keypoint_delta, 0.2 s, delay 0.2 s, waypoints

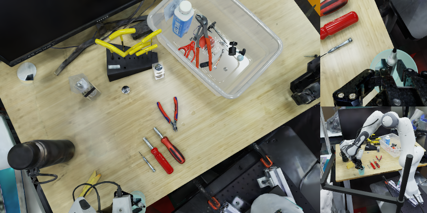R -71 679 -212, 48 87 7, 14 0 -99, 23. Camera 746, 0 99 16, 100 0 0

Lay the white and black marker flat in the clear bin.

R506472500503500477497500523
